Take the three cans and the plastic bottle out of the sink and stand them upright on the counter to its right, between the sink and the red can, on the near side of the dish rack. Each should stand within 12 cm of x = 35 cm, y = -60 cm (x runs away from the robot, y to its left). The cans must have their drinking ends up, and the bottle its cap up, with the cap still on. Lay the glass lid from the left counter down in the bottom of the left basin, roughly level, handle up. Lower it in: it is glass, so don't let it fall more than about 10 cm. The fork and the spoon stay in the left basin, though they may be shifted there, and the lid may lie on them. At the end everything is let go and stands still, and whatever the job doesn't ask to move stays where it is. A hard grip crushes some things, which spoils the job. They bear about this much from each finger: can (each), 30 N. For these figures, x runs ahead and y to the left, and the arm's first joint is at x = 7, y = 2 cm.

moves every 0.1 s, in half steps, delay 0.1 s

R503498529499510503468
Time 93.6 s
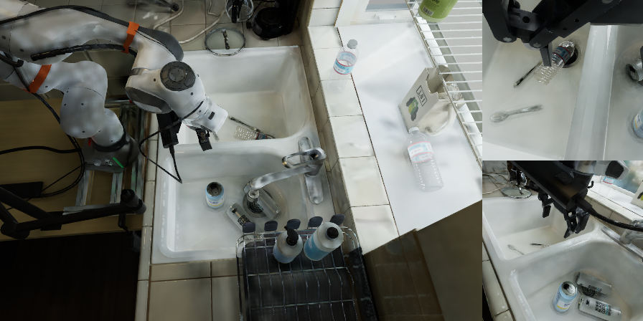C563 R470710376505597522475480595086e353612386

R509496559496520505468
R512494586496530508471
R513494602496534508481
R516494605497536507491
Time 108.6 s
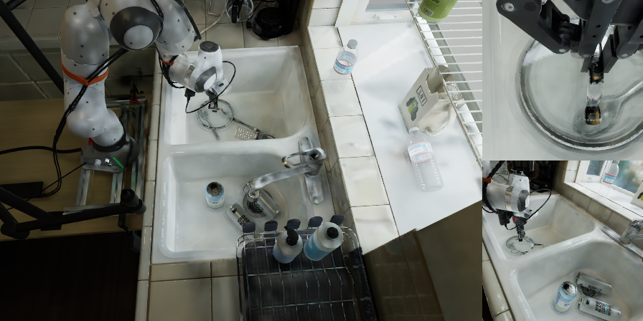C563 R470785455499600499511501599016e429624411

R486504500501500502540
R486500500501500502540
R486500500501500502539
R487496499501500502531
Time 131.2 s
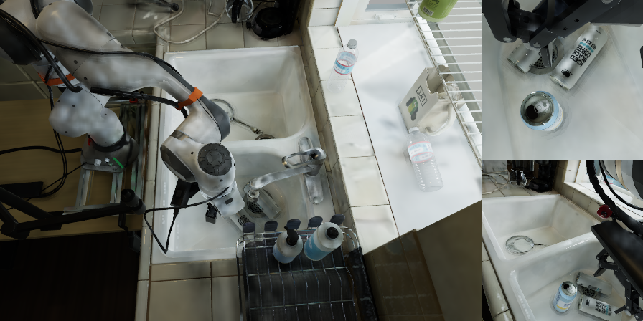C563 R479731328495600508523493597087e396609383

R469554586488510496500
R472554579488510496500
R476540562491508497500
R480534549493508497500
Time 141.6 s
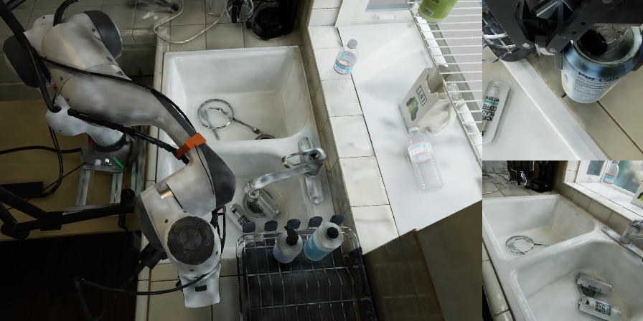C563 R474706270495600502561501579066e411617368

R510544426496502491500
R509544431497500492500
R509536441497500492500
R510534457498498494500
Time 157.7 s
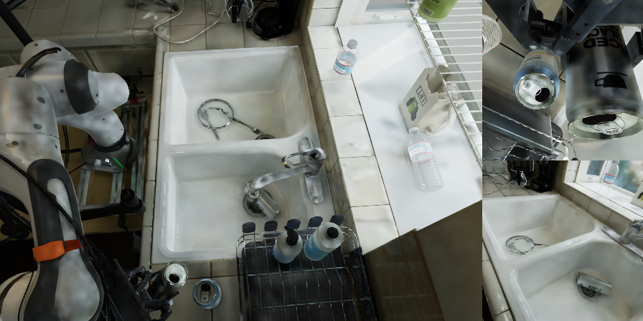C563 R455695262556570544556508417056e396625346

R497518391509536453500
R496524390508538454500
R495528385506538455500
R493538386506538455500
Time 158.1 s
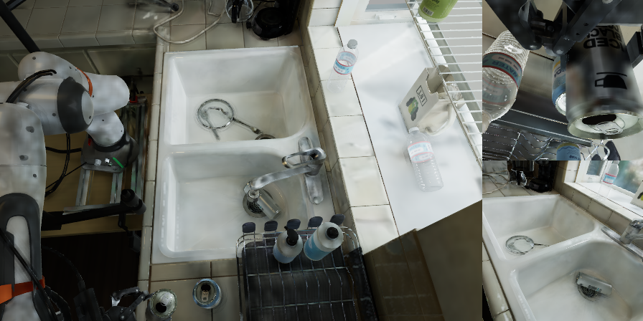C563 R453697249577553536540504408056e393630339

R494544388506538455500
R498536415502528467500
R500542425501524473500
R502542436499520477500
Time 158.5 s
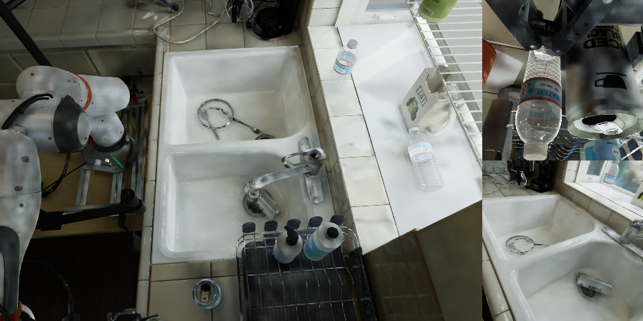C563 R451703238589538524525503403056e390636333

R504540437499520477500
R500540442498518479500
R499538452499514484500
R499534462497510488500
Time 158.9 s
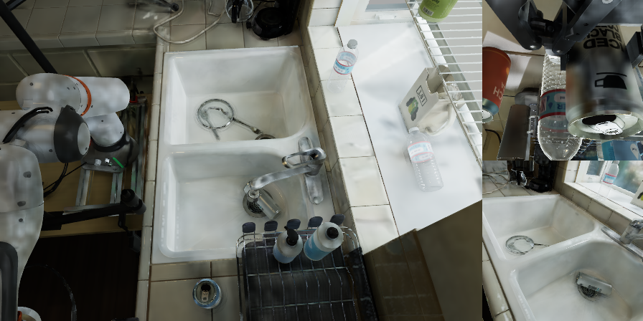C563 R451709234593531519519503402056e390639330

R502530470496508491500
R503526472494506492500
R503524472496506493500
R501524473496506493500
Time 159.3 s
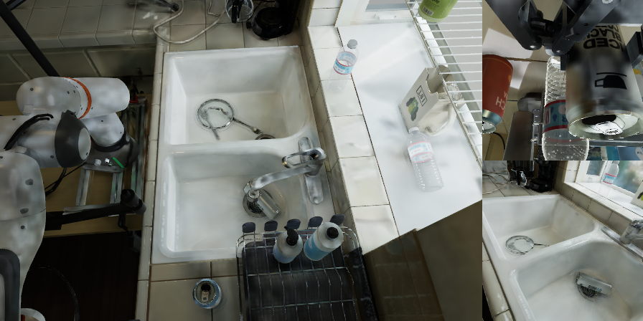C563 R452712233593531519519503402056e389641329

R501524473496506493500
R501520473494506494500
R501516473494506494500
R501512473496506493500
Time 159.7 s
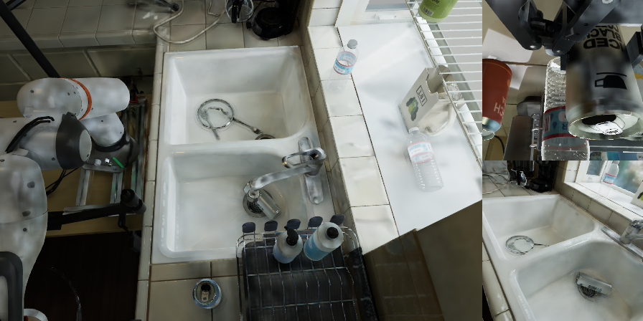C563 R451713233593531519519503402056e389642328

R501510473496506493500
R501510473496506493500
R499510477496504493500
R498508482
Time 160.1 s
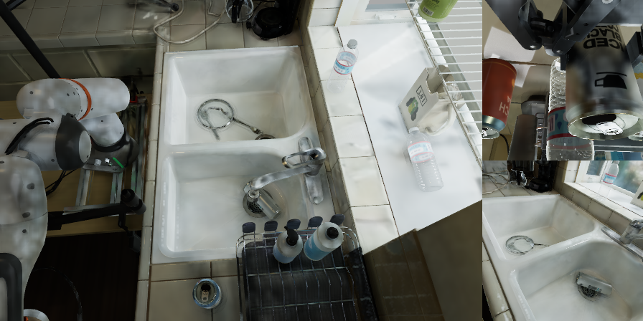C563 R452714231595528516516501401056e389643327

R499508488
R501508494
R503506501
R502506503
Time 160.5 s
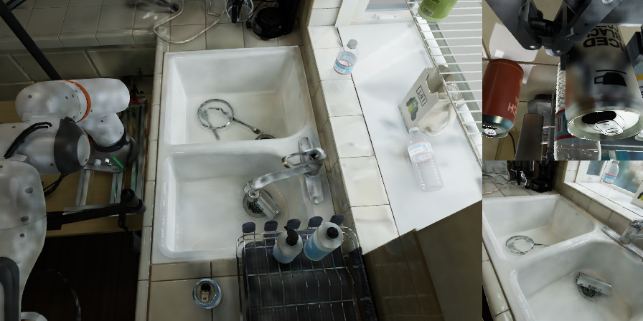C563 R451714229595527515516500401056e388644327

R502506503
R499506503
R499506503
R499504503499500503531
R499500503499500503531
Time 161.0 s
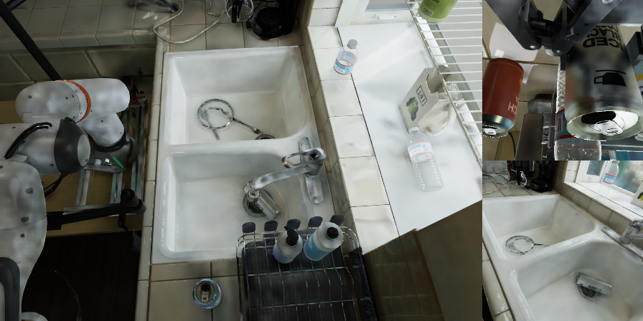C563 R452714229595527515516500401063e388644326

R467466498499500503529
R436424495501498502519
R408402514499490506510
R392388544498482508500
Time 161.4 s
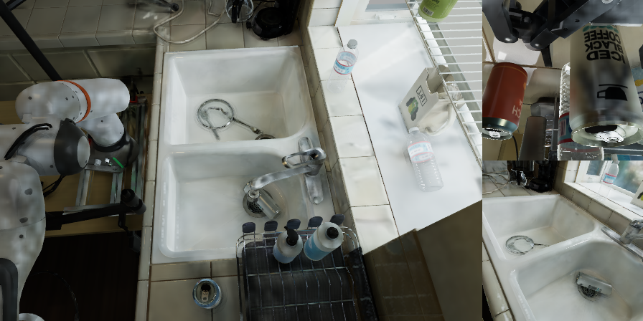C563 R447712228595529515516497401087e387643327

R405406574497474514500
R428426594497470517500
R460450609495464518500
R481468619495460518500
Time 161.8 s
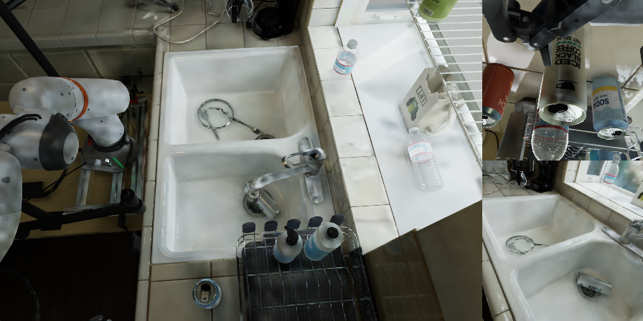C563 R434703238588539528532496405087e384639330

R499482624495458518500
R510486626495456518500
R517488626494456516500
R521486624494456516500
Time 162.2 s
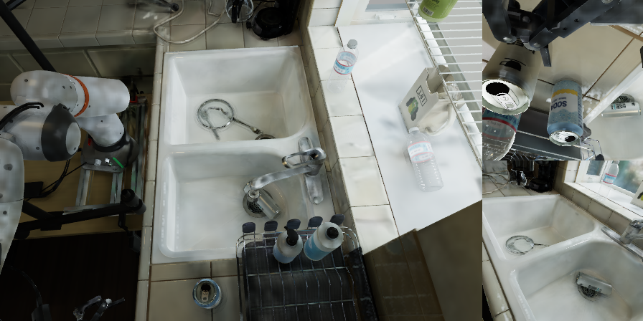C563 R436705250577547543550496414087e387635333

R524486621494456516500
R523486620494458516500
R524488619494458516500
R526488617494458516500
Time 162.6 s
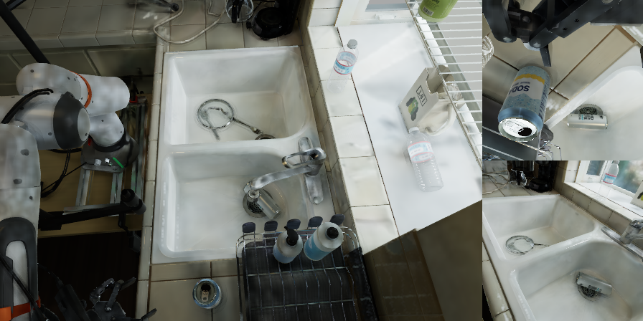C563 R442708264561556556568498427087e392632337

R528490616496458515500
R529490615496460515500
R530494612496460515500
R529496611494460516500
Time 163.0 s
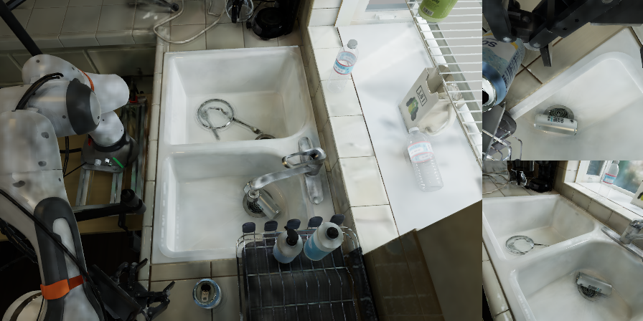C563 R450711279540563567584503446087e399629342

R528500606493460514500
R529502604491462516500
R528506599492462513500
R527508597492462513500
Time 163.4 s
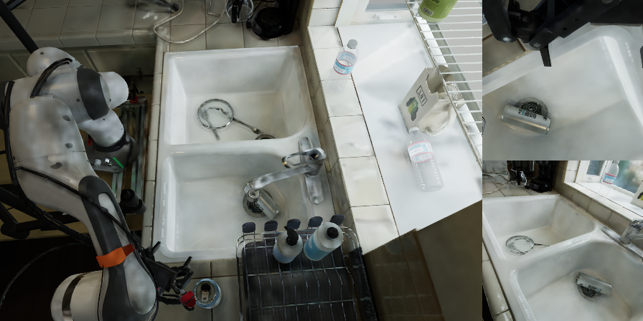C563 R457714292520568571593508465087e405627346

R524512597493464512500
R523518595492464510500
R520522595494466509500
R515528591493468504500
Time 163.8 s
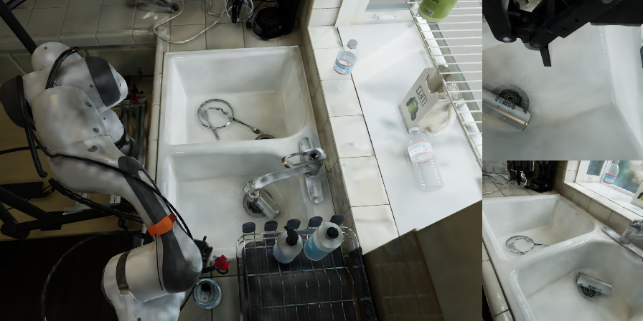C563 R463719302505570571598512482087e409626350

R512534589496470501500
R508536584496472498500
R506540580494476494500
R507542578493476490500
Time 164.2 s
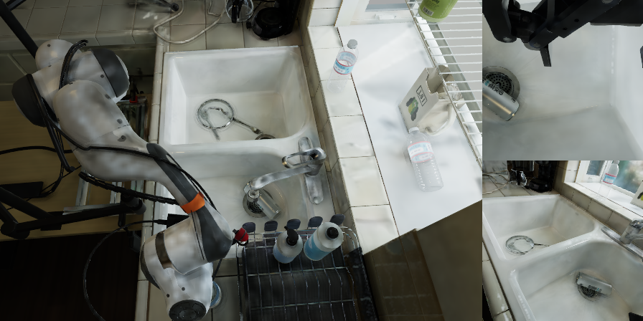C563 R469729314494572570599511498087e413626354

R508544577489478483500
R510544575485478478500
R511542574480480470500
R515538576477482465500
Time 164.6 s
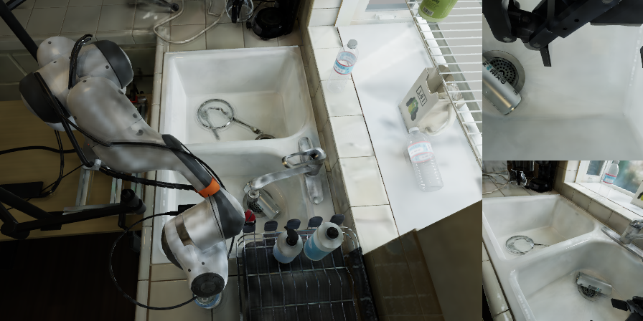C563 R474739321493576564600501509087e414624357

R521530575473484460500
R524524575469486458500
R529520572468484456500
R534520571466484457500
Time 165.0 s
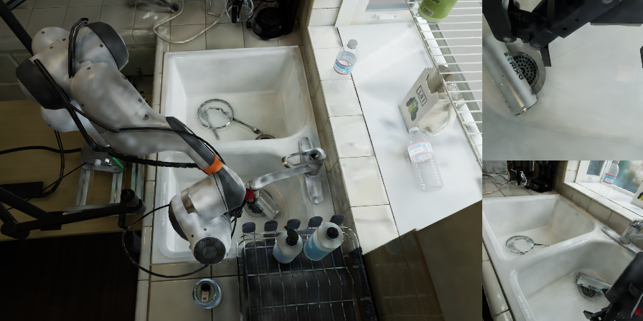C563 R483748330506586550596481521087e413619365

R537522569468484459500
R539526565466482460500
R541528561466482460500
R542530559465482463500
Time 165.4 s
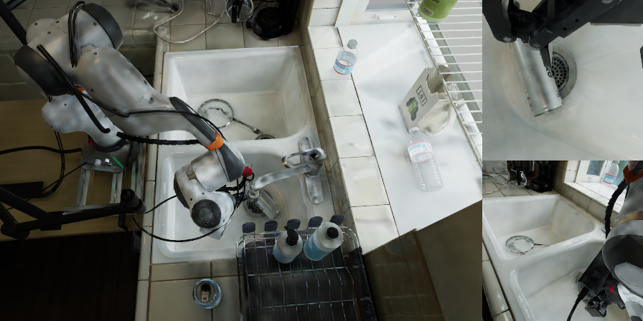C563 R493754337519591537589468534087e412617370

R544532550469482468500
R545534542474482472500
R544536533477484477500
R531530520484488484500
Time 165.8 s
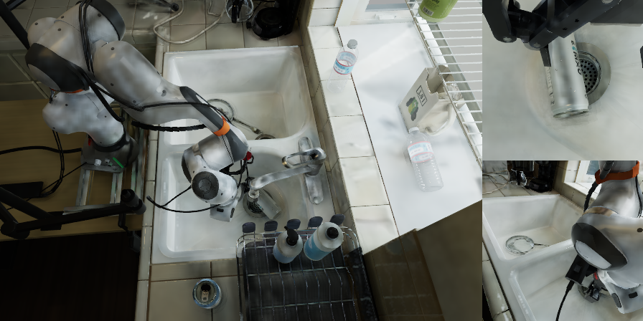C563 R502760344530592526579461548087e415617373

R525532512489490491500
R524526508493492493500
R528522503494494492500
R530518502496494493500
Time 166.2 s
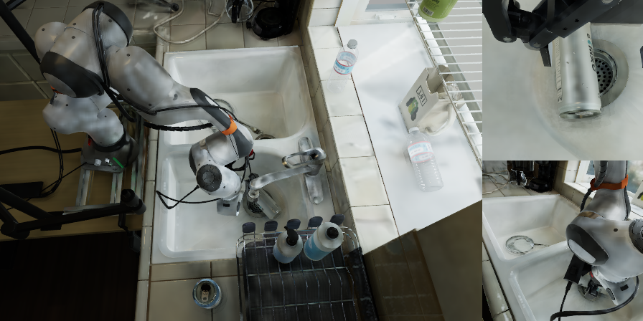C563 R506765346533592523574460554087e419620372

R526516502497496495500
R523512502497496495500
R520510501
R518508502498498497500
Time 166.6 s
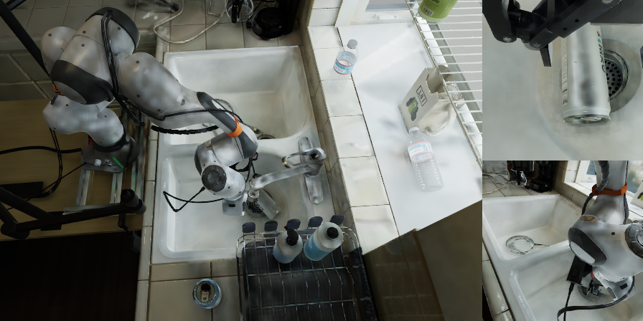C563 R510768346534592522572460557087e423623370

R517506503498498497500
R514506503
R510502501
R506498501
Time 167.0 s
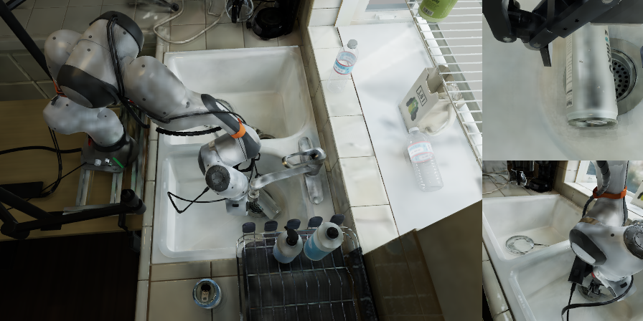C563 R512770347534592522570460559087e424624369

R502496499
R500494500
R500492500
R500492500
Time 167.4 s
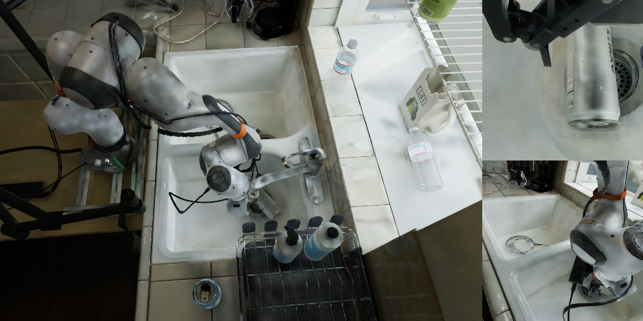C563 R513770347534592522570460559087e425625369

R498492501
R497494499
R497494499
R497494499
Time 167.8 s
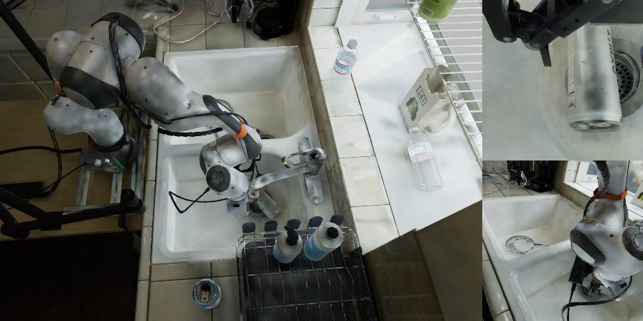C563 R513770347535591521571460558087e425625369

R496494501
R496494501
R496494501
R496496501
R494498502
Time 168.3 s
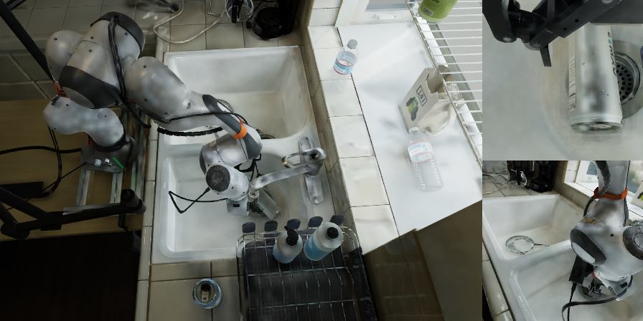C563 R513769346535591521570459558087e425624369

R494500502
R494500502
R495500503
hold
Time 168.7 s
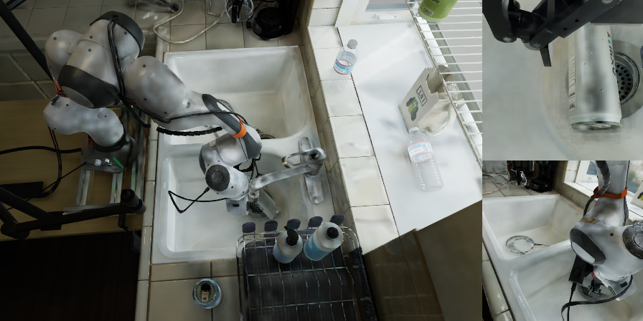C563 R512769347535591521570460558087e425624369

hold
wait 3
R505520504
R510542508
R517558510
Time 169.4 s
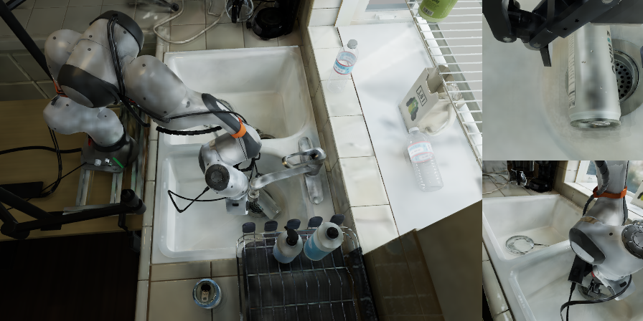C563 R512769347535591522571459558087e425625369

R521572510
R526568507
R531560503
R529544497
